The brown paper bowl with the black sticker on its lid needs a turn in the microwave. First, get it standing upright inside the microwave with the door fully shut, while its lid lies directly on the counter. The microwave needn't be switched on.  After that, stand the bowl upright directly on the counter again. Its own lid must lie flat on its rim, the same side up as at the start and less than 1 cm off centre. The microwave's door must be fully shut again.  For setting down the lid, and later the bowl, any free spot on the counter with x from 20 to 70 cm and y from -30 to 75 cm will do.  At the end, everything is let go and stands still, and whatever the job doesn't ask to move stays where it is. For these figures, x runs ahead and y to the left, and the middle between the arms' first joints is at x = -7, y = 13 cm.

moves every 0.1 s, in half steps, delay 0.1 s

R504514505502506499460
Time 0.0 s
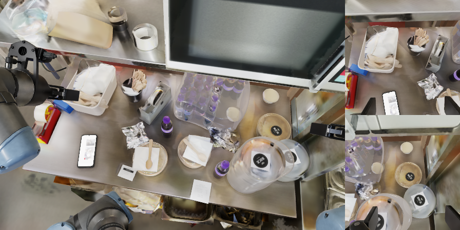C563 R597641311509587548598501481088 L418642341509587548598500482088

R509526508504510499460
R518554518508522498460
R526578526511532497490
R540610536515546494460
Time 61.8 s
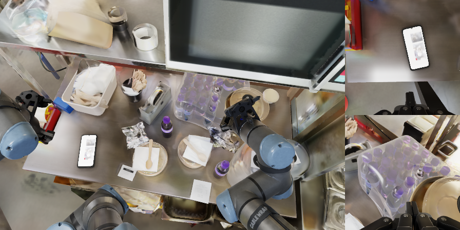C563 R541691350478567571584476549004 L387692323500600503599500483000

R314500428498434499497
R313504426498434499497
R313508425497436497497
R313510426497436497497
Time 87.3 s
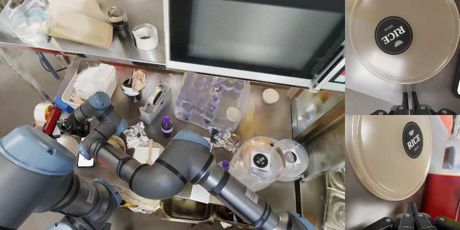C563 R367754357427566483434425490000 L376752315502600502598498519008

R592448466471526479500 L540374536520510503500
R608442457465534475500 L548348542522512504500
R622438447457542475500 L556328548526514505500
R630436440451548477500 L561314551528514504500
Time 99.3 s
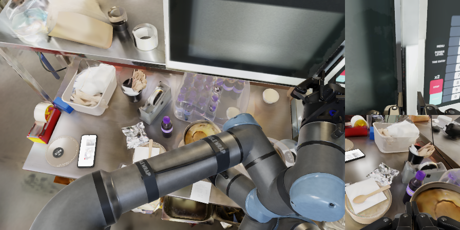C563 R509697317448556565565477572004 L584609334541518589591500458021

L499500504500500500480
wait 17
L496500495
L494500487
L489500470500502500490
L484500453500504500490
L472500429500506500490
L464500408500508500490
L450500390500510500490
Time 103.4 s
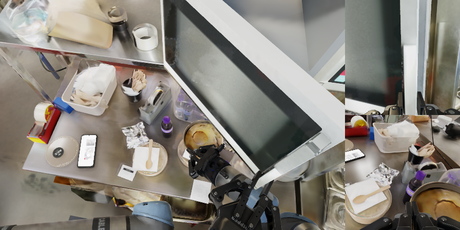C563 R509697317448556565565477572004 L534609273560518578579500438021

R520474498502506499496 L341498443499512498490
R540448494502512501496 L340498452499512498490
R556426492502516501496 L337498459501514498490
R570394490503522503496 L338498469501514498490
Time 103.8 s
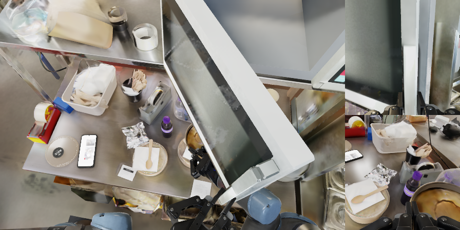C563 R513693317450555567567477570004 L515609266565518574575500434021

R580368489503526503496 L339500477502512499490
R580340489503526503496 L352500486500512500490
R578320489503524503496 L366500492500510500490
R567300488503520503496 L393500497500508500490
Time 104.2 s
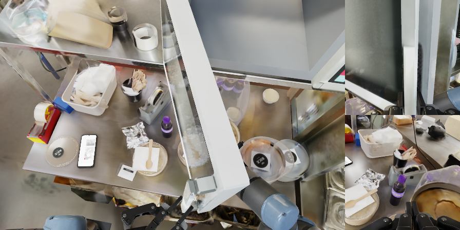C563 R521677316456554572574477563004 L497609263569518570571500430020

R557288489502516501496 L415500500
R549280490502514501496 L442500501
R543276491502512499496 L463500501
R541274492500512500496 L479500500
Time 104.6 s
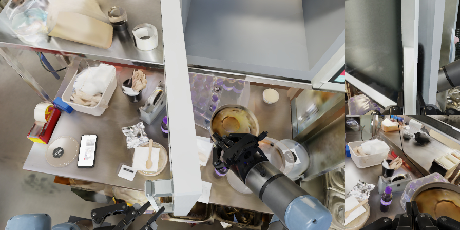C563 R527652315461553575579477557004 L488609263570518569570500428020

R539272492500510500497 L489500499
R537276491500510500497 L494500500
R535282492500510500497
R531304499500508500497
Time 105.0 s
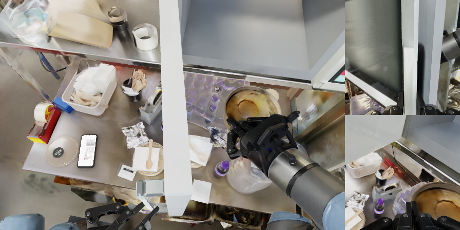C563 R532625314464553577581477554004 L486609263570518569570500429020

R527324507
R519370521500502500497
R513408536500498500497
R508444533
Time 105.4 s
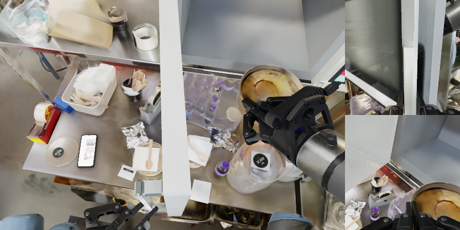C563 R535606315466553578582477552004 L486609263570518569570500429020

R504468526
R501482516
R500490508
R499494504
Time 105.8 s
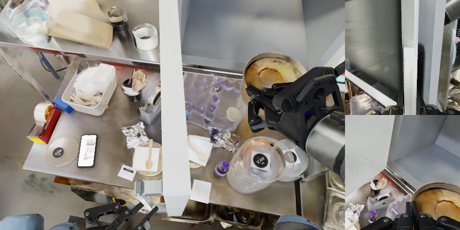C563 R535602318465553577582477553004 L486609263570518569570500429020

R501496502
hold
hold
hold
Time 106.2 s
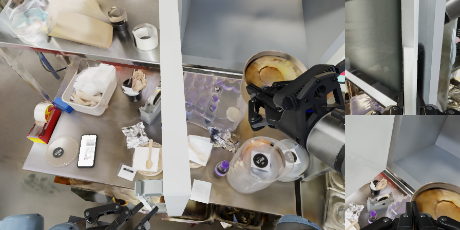C563 R535602319465553577582477553004 L486609263570518569570500429020

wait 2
R498502515500498500497
R497502532500496500497
R494504564500492500497
R494506592500488500497
R491506617500486500497
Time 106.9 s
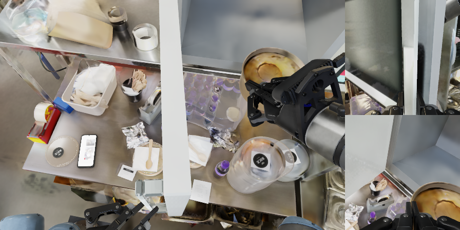C563 R535602323463553576580477555004 L486609263570518569570500429020

R493508636502484499497
R494508642502486501497
R497508643502488501497
R498508638502490501497
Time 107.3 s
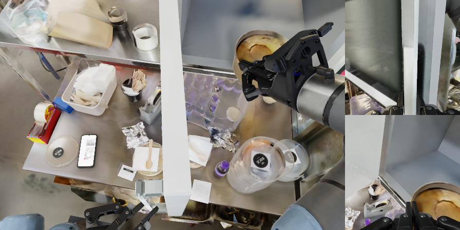C563 R533603339459553574577477559004 L486609263570518569570500429020

R497508637501492502497
R497510628501494502497
R498510618501494502497
R498518592
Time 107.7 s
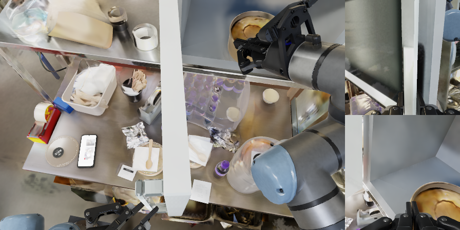C563 R533604355456552573575477562004 L486609263570518569570500429020

R499526567
R500528542
R499526523498500499497
R500522513
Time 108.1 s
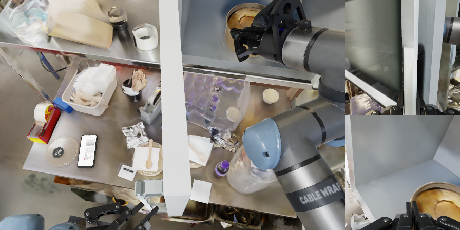C563 R533606363455552573575477563004 L486609263570518569570500429020

R500520506
R501516502
R501514502
R500512500
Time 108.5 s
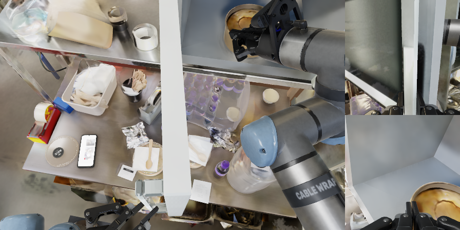C563 R533608363456553572575477563004 L486609263570518569570500429020

R500510500
R500506500500500500526
R500506500500500500526
R500504500500500500526
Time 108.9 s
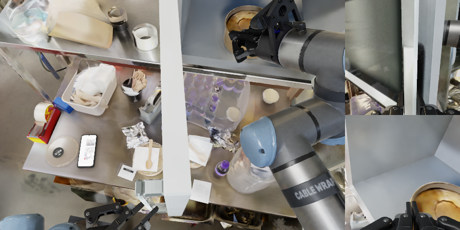C563 R533609363456553572575477563004 L486609263570518569570500429020

R500502500500500500526
R500504500500500500513
hold
hold
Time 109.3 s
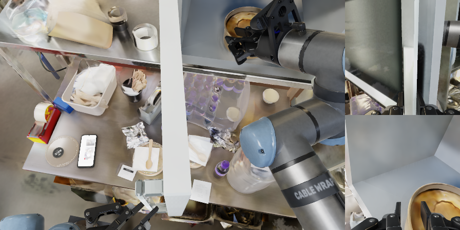C563 R533609363456553572575477563030 L486609263570518569570500429020

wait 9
R503488495
R505476490
R516468470
R527466452
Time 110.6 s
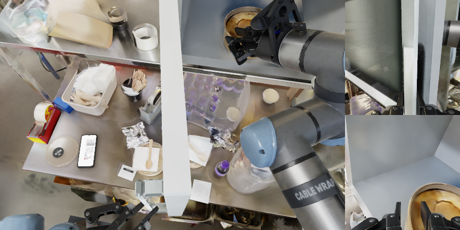C563 R533608363456553572575477563030 L486609263570518569570500429020

R542470425
R554474402501498502500
R558486378
R556492360
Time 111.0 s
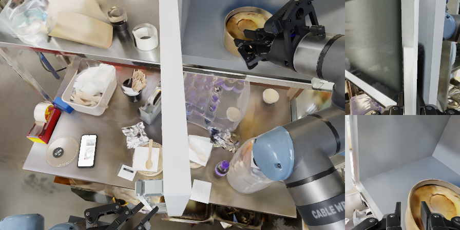C563 R538604353455552572574477563030 L486609263570518569570500429020

R542514346500502500500
R529534337
R507582350497508497500
R490624363495514497500
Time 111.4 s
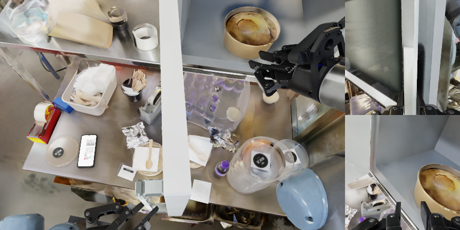C563 R543606335456552573575477562030 L486609263570518569570500429020

R476664386495516497500
R469688403495518497500
R459704425495516497500
R453712441497512497500
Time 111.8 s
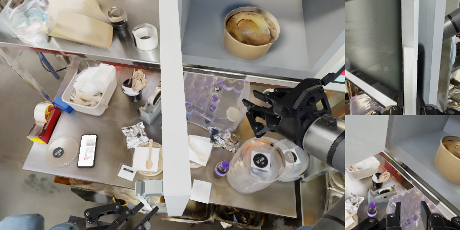C563 R540625321461555574579478558030 L486609263570518569570500429020

R444716460499504498500 L516500499
R438720475499498498500 L533500498500498500490
R431720485500492500500 L563500500500496500490
R426720491500488500500 L586500501500492500490
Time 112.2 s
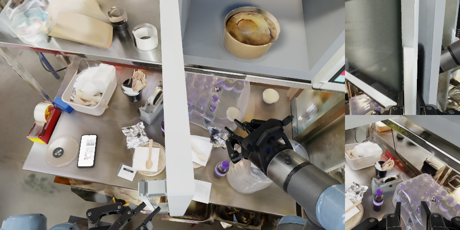C563 R533651316463556574579477557030 L488609263570518569570500429020

R420710497500482500500 L612500506500490500490
R414704499500478500500 L631500511500488500490
R407688503500474500500 L644500520500486500490
R403676504499470498500 L652502526500486500490
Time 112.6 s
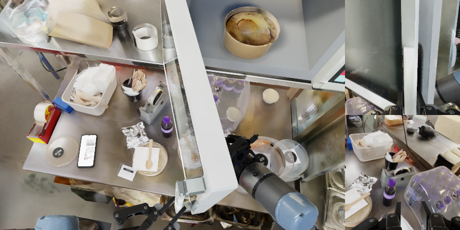C563 R522676316457555572575478562030 L502609264568518571573500431021

R411650504499472498500 L655502535500486500490
R422626505499474498500 L656502541500486500490
R447588503500480500500 L655502552500486500490
R467556502500488500500 L653502559500486500490
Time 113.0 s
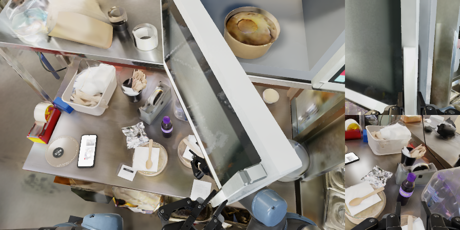C563 R511693317450556566567477570030 L521609268564518575576500435021

R484532501500492500500 L650502568500486500490
R492518500 L646502575500486500490
R498510499 L642502583500486500490
R500506500 L637502588500486500490
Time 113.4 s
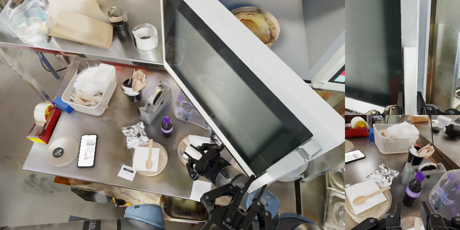C563 R509696317447555564565477573030 L539609275559517579580500440021

R500504500 L631502596500486500490
L627502604500486500490
L621502610500486500490
L617502618500486500490
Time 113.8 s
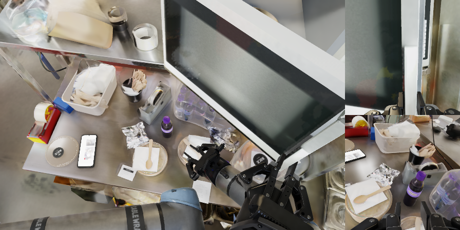C563 R509697317447556564565477573030 L554609286555517582583500444020

L610502624500486500490
L605502627500486500490
L596502634501486502490
L591502638501486502490
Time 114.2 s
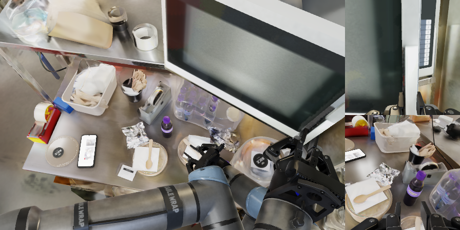C563 R509697317447556564565477573030 L568609301551517584586499449019

L582502642501486502490
L576502644501486502490
L563502634500486500490
L553502622500488500490
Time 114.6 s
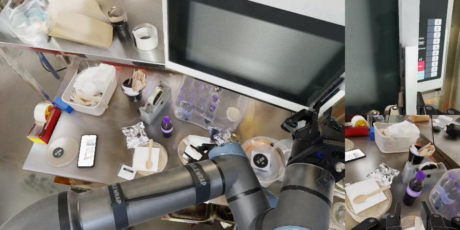C563 R509697317447556564565477573030 L578609317546517587588500453020

L538502599500490500490
L528502579498492501490
L519502555
L510502534
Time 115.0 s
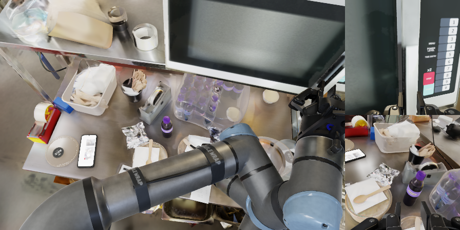C563 R509697317447556564565477573030 L582609328543517589590500457020

L506502521
L502502512
L500502508
L499502504
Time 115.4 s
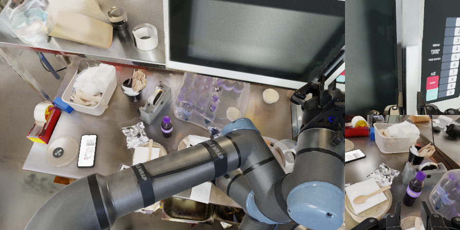C563 R509697317447555564565477573030 L583609330542518589590500457020

L499502504
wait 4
L499502504
L500502506
L501502510
L502502512
L502502512
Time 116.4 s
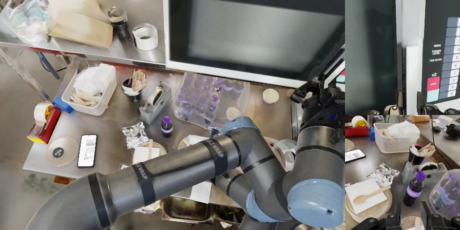C563 R509697317447556564565477573030 L583609331542518589590499457020

L499502511
L498502509
L498502507
L498502507
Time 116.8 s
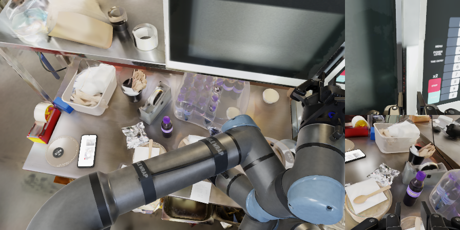C563 R509697317447556564565477573030 L584609332542518589590499457021

L497502505
L497502505
L497502505
L497502505501500502525
L497502503501500502525
L497502503501500502525
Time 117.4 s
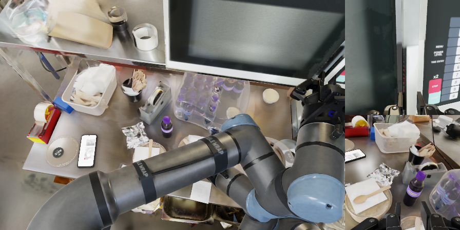C563 R509697317447556564565477573030 L584609333542518589590499457021

L497502503501498502525
L499500498502500499518
hold
hold
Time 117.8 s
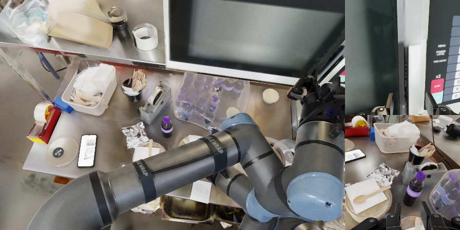C563 R509697317447556564565477573030 L583609334542518589591500458046

hold
hold
hold
hold
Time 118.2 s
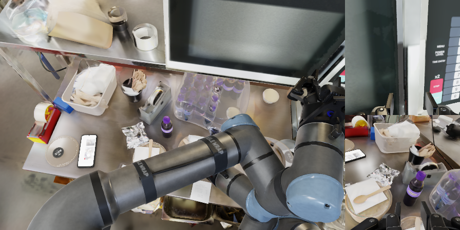C563 R509697317447556564565477573030 L584609333542517589590500457045

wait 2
L502502506
L505502509498498501500
L505500509
L502498508
L502496506
